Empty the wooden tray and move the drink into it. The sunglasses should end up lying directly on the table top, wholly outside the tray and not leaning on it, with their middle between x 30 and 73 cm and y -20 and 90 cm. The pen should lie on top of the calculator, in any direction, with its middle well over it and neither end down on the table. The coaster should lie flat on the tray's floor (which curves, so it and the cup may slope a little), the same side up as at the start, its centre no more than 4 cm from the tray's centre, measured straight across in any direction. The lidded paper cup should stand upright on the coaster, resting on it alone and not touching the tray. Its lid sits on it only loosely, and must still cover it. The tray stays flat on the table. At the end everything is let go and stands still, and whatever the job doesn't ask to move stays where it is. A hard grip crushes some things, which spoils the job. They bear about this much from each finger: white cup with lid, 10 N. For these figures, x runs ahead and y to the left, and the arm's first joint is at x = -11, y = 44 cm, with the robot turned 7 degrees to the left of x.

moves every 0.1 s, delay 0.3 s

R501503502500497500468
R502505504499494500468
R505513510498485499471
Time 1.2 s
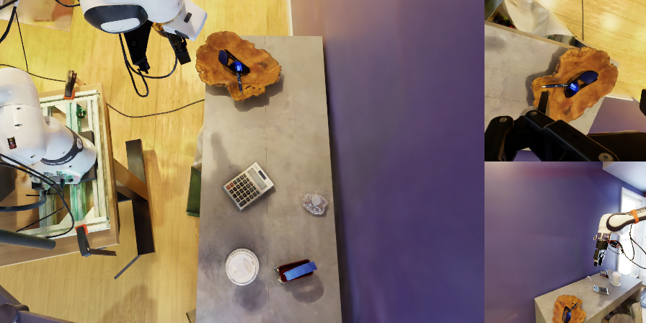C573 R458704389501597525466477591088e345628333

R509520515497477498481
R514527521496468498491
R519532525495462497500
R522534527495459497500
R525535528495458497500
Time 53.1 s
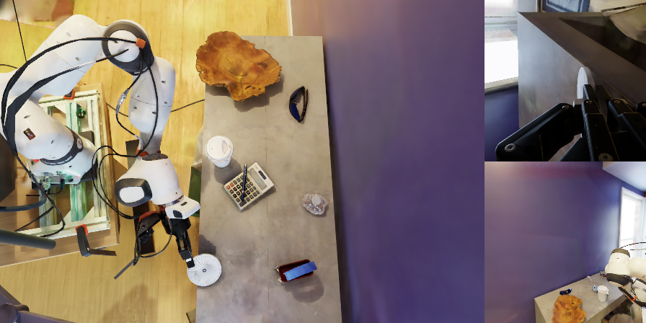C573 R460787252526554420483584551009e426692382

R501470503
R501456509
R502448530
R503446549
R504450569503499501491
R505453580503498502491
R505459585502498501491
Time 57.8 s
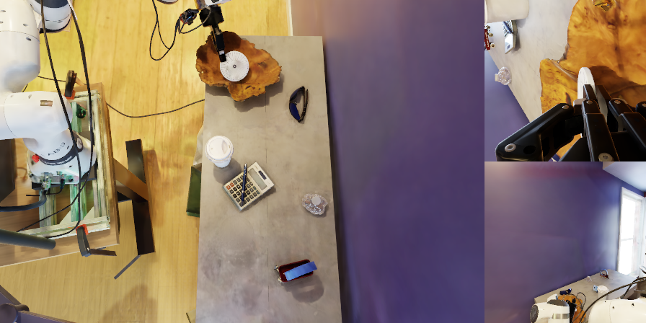C573 R481783426526555420483584552009e369702420

hold
hold
hold
R500499499500500500521
R500499499500500500521
R500499499500500500521
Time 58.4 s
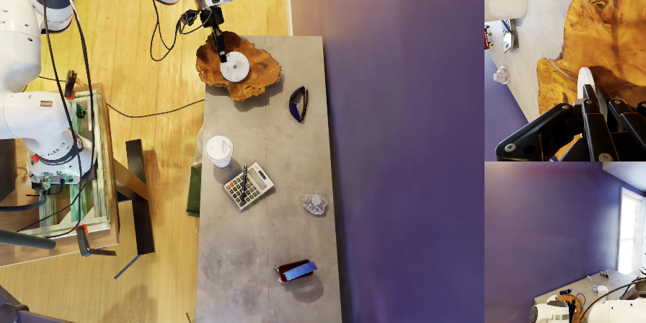C573 R481783426526555420483584552009e370703420

R500500499500500500511
R500502501502500501500
R499504502505500501500
R499508504509500503500
R498512507513500504500
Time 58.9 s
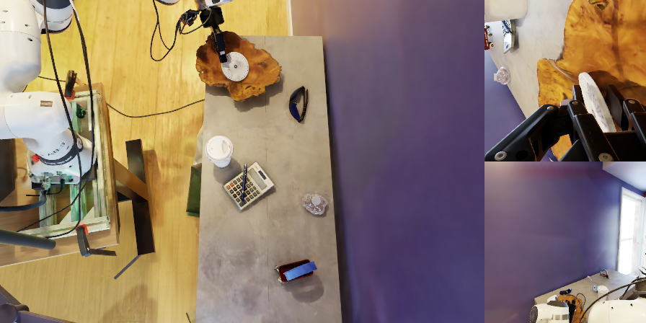C573 R481783426526554420483584552030e370703420

R497515508516500505500
R495515509518499506500
R493514509518499507500e500467496
R490514510518499508500e501465495
R487504515515499508500
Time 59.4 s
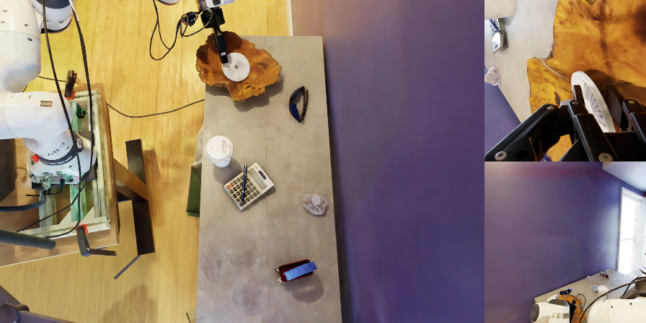C573 R482786427525561425483579559030e370701420

R485495520512500507500
R486480522509500506500
R486470522508499506500
R487462518506499505500
R489456513504499505500
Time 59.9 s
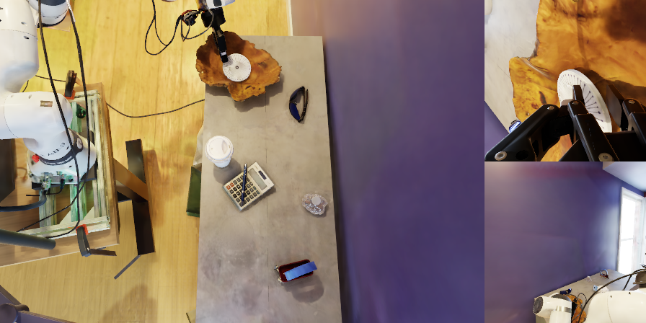C573 R481785432524570433480571568030e369694419

R490462508503499504500
R491471505502499504500
R493484503502499504500
R494493501501499503500
R495497501501498503500
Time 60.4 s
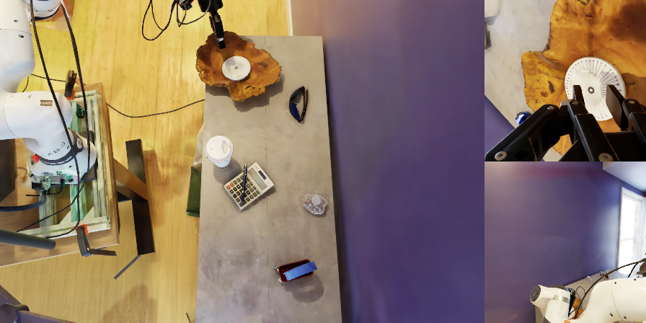C573 R480772436522573435479568570030e368688418

R495498501501498503500
R495499501501498503500
R495499501501498503500
R495499501501499503500
R495499500
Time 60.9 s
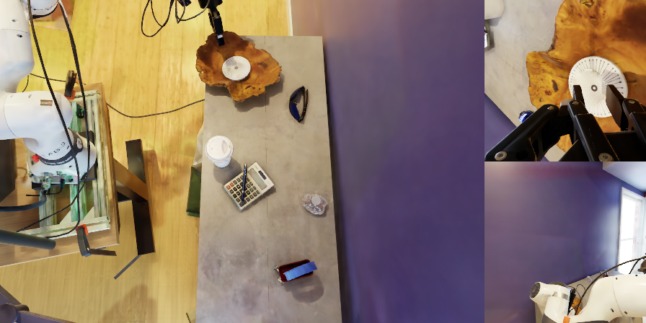C573 R479771436522573435479568570029e368686417

R496499500
R497500500
R497501500
R498502499
R499502499
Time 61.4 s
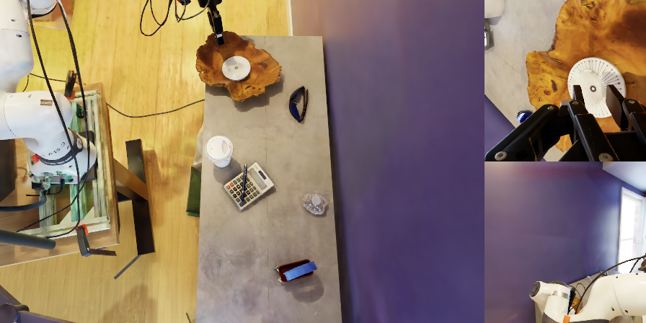C573 R478770436521574436477567570029e368685417

hold
hold
hold
hold
hold
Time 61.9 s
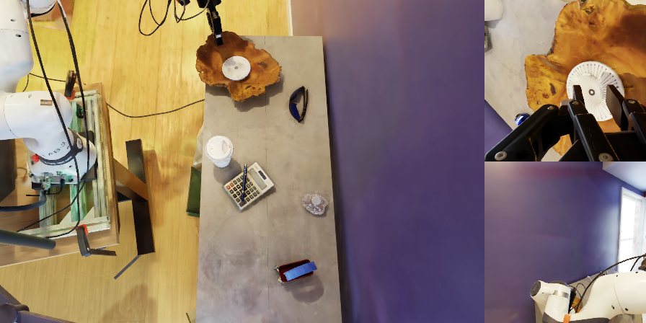C573 R478771436520574436476567570029e368684417

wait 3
R502501496500499501540
R503501491501499503540
R506503476502498510540
R508505463503497517540
R511507448504496524536
R512509440506496529526
R512509435506496532517
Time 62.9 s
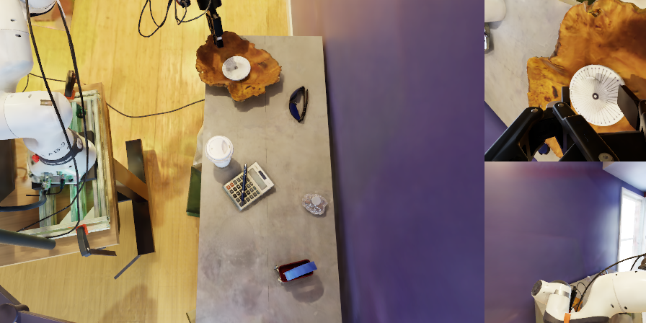C573 R479771428515575435469566569066e372682415

R509509435506497533507e555478474
R507508436505497534500e557486473
R507507437503497533500
R508505438501496533500
R511505438499496532500
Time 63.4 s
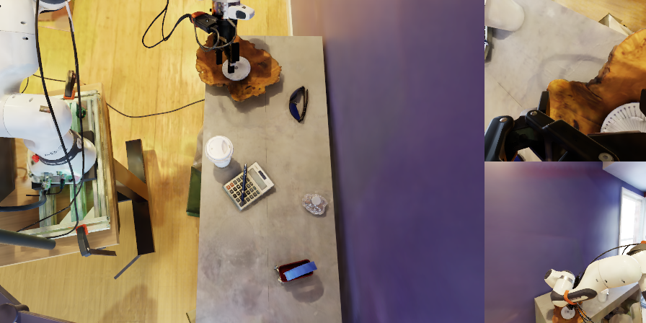C573 R484775402487577438444546569088e387678409

R512506438497495532500
R515508437495495532500
R516512436492494531500
R517515436491494530500
R516516444491494527500e549561472
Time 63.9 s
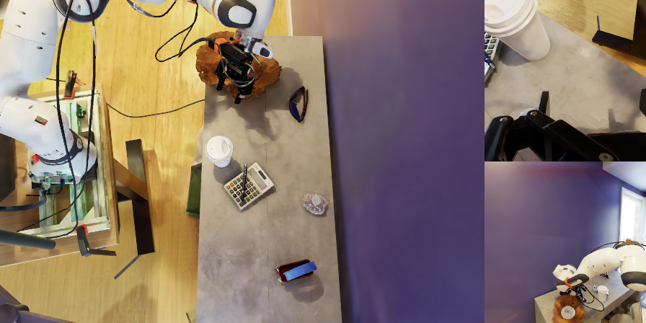C573 R485775379463568437429523566088e404680400

R515516452491495524500e542559473
R512514467493496518500
R509511479495497514500
R506509490497498509500
R504508497498498506500
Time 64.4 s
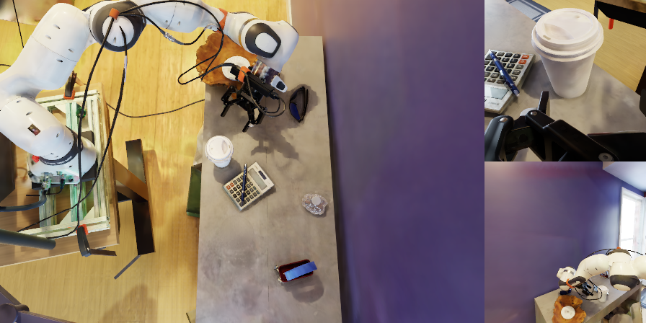C573 R490777358448548429421504561088e419692392

R502507500498499504500
R501507499498499503500
R500508498498499503500
R500508497498500503500
R500508497
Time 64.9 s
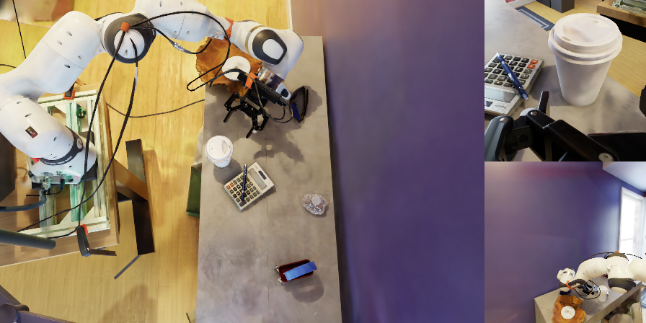C573 R491777356447545428420501560088e423698389

R501506497
R501504498
hold
R500498502
R500497502
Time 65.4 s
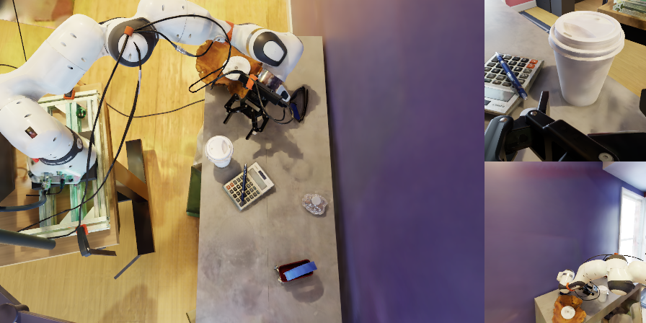C573 R491780355446541427419500559088e424701388

R499497501
R499498500
R498499500
R498500501
R497500501
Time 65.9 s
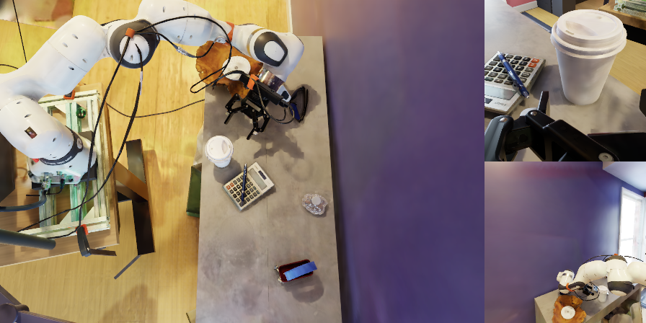C573 R492779355446541427419500559088e424702388

R497500501
R498500501
R498500500
R495503496
R491506491
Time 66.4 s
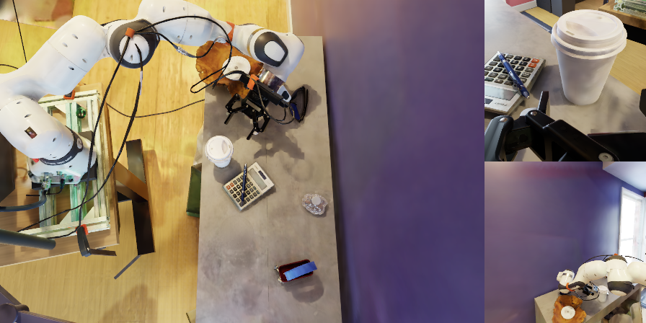C573 R492779355446542427420500559088e424702388

R484513482
R480519475
R477519472
R476515472
R477510473
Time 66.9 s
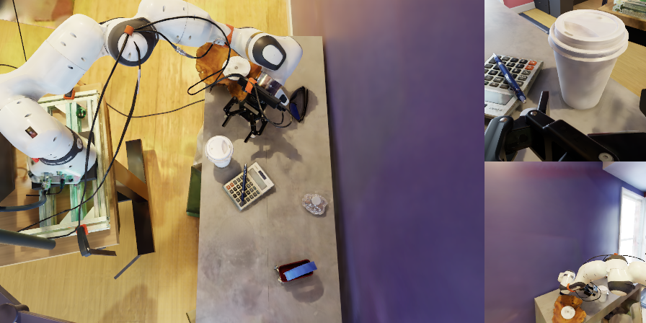C573 R489782351445541427420500560088e423700389

R478507475
R482504479
R486502483502498499500
R492500489502498499500
R496499494502498498500
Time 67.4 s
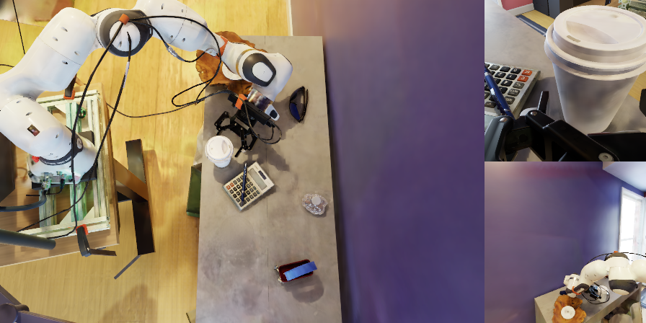C573 R481787341444540427421500561088e419695393

R500499498501498498500
R502499499501498498500
R503500500
R504501499
R503500499
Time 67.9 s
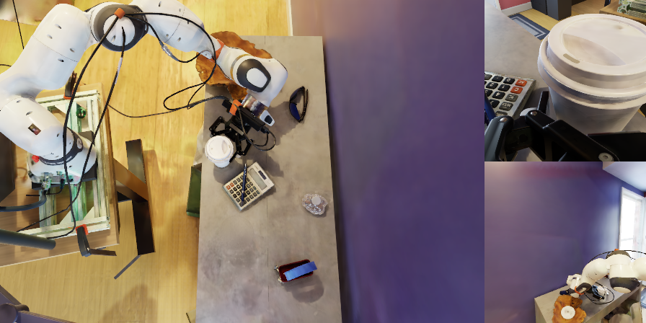C573 R478787339444541428421499561088e418692394

R502499499
R501499499
hold
hold
hold
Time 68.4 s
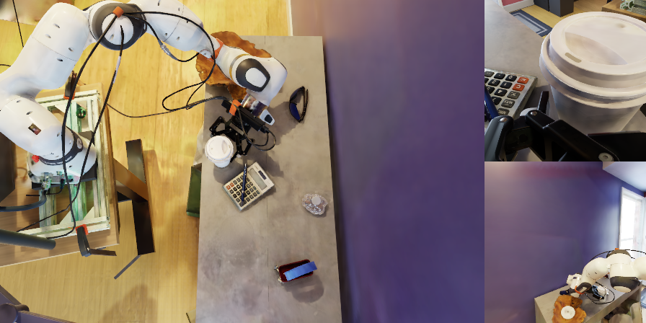C573 R479787339446543428420500560088e417691394

hold
hold
R500501501500500500490
R500501501500500500490
R500501501500500500492
hold
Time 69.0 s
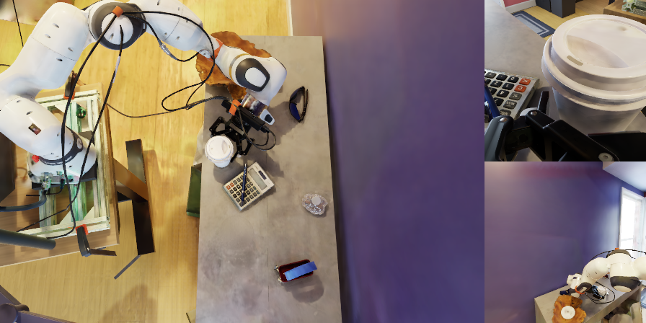C573 R479787338446542427419500559085e417691394

R499496499
R497492498
R497485498
R497480499
R499470501
R501462502
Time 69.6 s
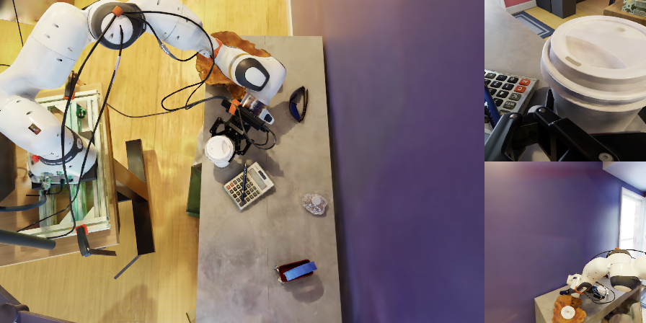C573 R478786338446542427419500559077e417689394

R502455514500495501500
R502451526500491501500
R503453543500484502500
R503456555500480503500
R503465562499477503500e463477518
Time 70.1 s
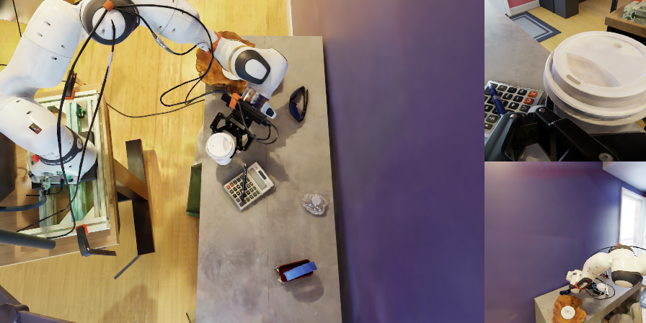C573 R481773342452544424416502554077e412682395

R504472563499475503500e465482517
R505482562499475503500
R507489561500475503500
R510494560500474503500
R512497560500474503500
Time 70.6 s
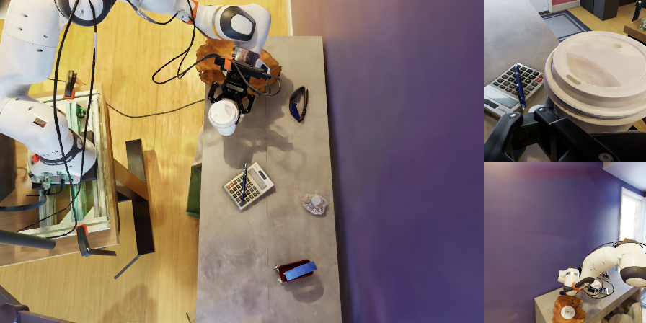C573 R484762367477543413404503527077e400675401

R513498562499474503500
R514498563499474503500
R515499565499474503500e486505509
R516501565499474503500e488507509
R516504565498474503500
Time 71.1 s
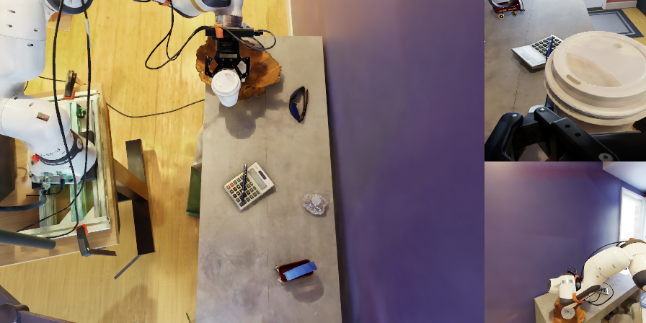C573 R487762389504543410400503496077e391673406

R516507564498474503500
R515511557497477503500
R514516551497480502500
R514524535496486502500
R515531522495491502500
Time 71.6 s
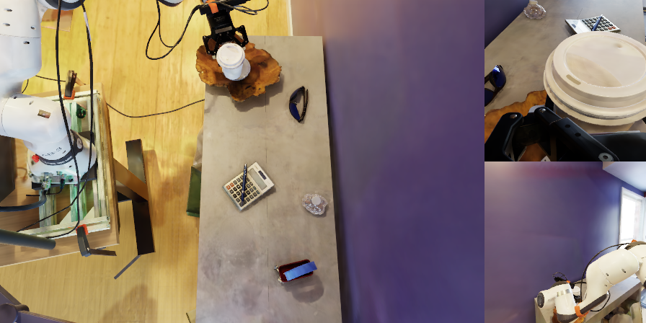C573 R490764415534544417407503464077e385675409

R514531510495495502500
R513529504495497501500
R511526500496499501500
R509523499497499501500
R506518499497500501500
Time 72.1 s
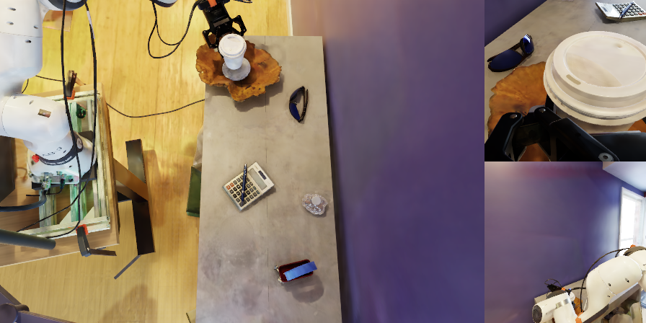C573 R492772424543544421412502453077e384679411

R504515498
R503511499e507512502
R504509499e507511501
R505507499
R505505497
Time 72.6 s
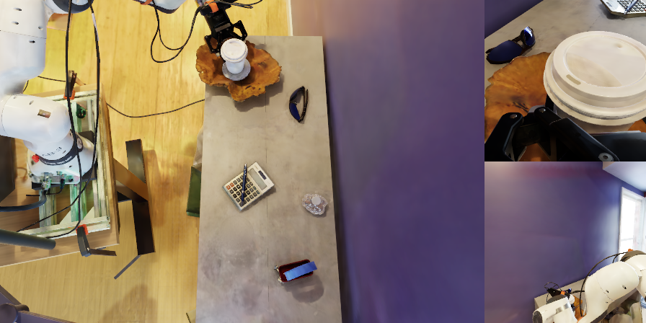C573 R492776424544543421413501452078e385683412

R504504497
R503504497
R502504498
R501502500
hold
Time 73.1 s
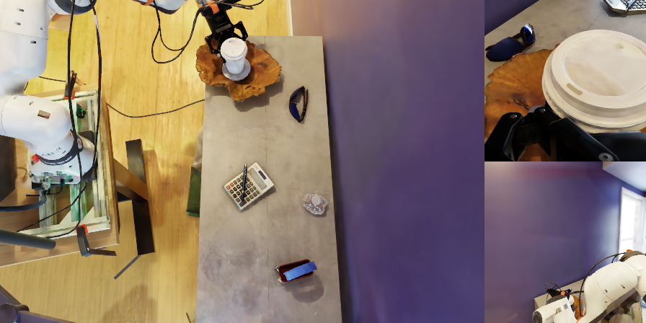C573 R493778424544544421412501452078e386684412

hold
hold
R499498499
hold
hold
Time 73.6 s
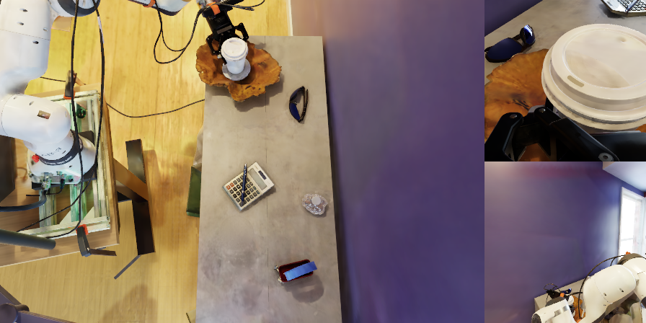C573 R494779424544541420412500452078e387686413

hold
hold
hold
R499499499501500501510
R499499499501500501510
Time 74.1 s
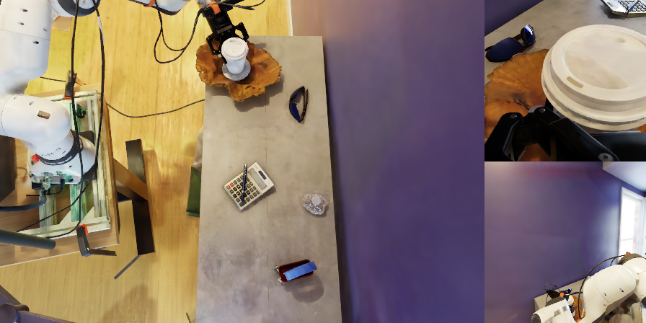C573 R494778424544541420412500452078e387686413

R499499499501500500509
hold
R497500504
R495500510
R488498524
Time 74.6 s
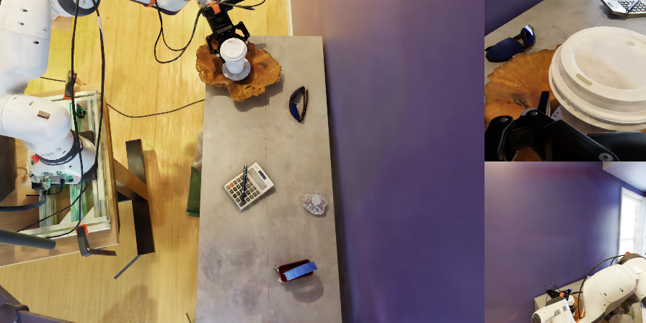C573 R494778424543542420412500452088e387686413

R481495536
R476481544
R475469546
R479463540
R483461533
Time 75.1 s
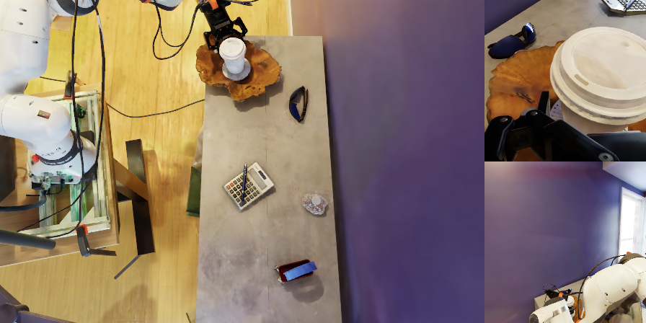C573 R490775430543543421412500452088e385686413

R488469523
R492477515
R496489509
R497497505
R498501504
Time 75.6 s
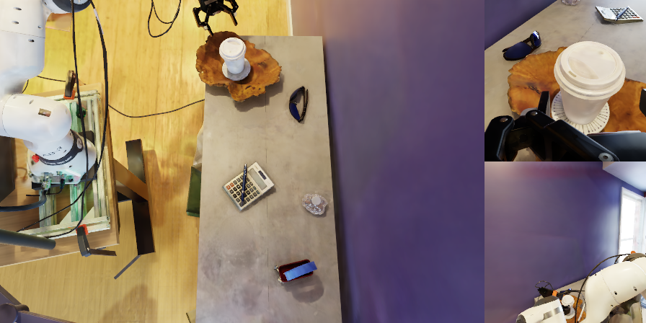C573 R484762442544542421413500451088e382684414

R498502503
R498502503
R498502503
R499502504
R499502504
R500503503
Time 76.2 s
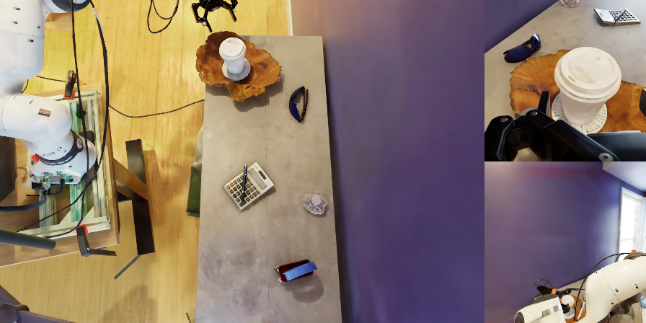C573 R483760442543543421412500452088e382684413

R501503502
R501502501
hold
hold
hold
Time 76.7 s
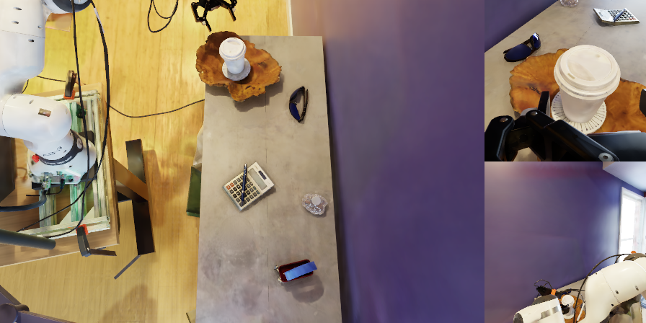C573 R483761443544542420412500452088e382685414

hold
hold
hold
hold
hold
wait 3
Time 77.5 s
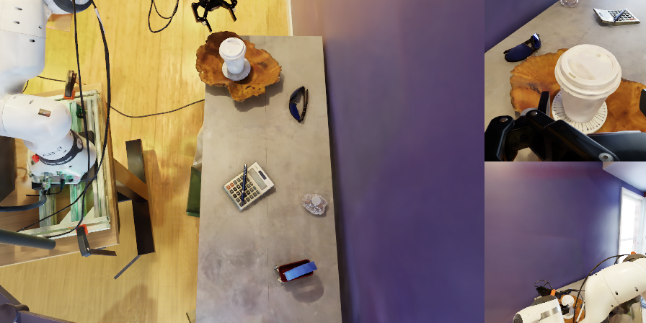C573 R483761443543542420412500452088e382685414

hold
hold
hold
hold
hold
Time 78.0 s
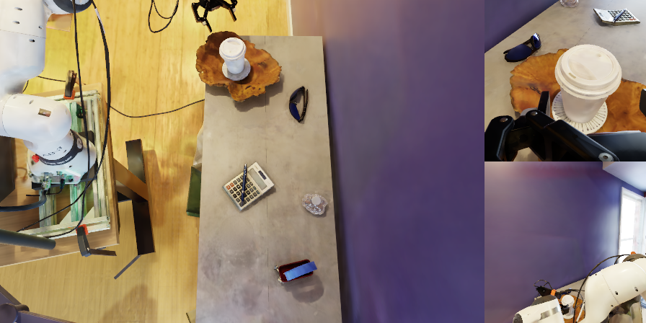C573 R483761443543542420412500452088e382685414

hold
hold
hold
hold
hold
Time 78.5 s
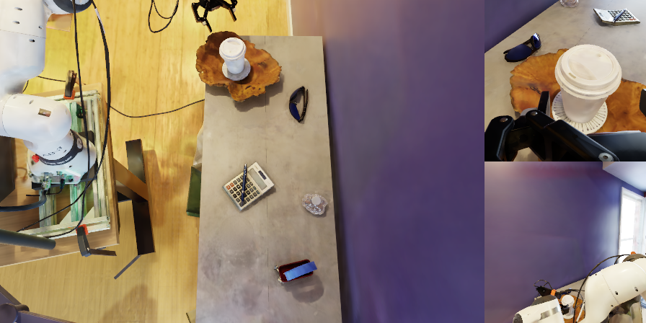C573 R483761443543542420412500452088e382685414

done
